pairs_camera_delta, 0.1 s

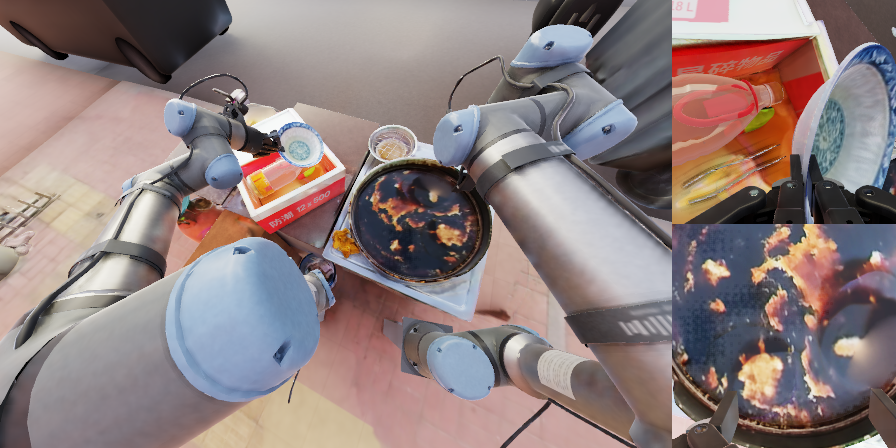R 348 -133 553, 9 40 91, 19 -90 38, 87. L -198 -266 672, 44 -14 89, 81 -36 -46, 5. Camera 767, -9 -40 -91

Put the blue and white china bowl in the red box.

R: position x=+0 y=+0 z=+0 rotation rx=+0.0 ry=+0.1 rz=-0.1 grip=-1 | L: position x=-11 y=+7 z=+3 rotation rx=+0.7 ry=+0.3 rz=+3.3 grip=-5
